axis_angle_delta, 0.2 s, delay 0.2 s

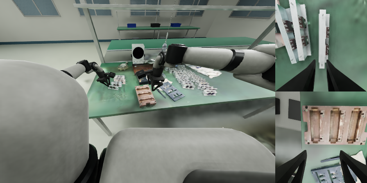R 426 -32 147, -2 14 -99, 98 21 1, 59. L 571 311 34, -5 -26 -97, -98 21 -1, 19. Base. Camera 62 59 475, 70 0 -72, 0 -100 0

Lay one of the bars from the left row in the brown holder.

right gripper: 6.0
left position: -0.4 0.4 -1.1; rotation: 0.69 0.71 0.15 0.9; gripper: 1.9
base: 0.0 0.0 0.0
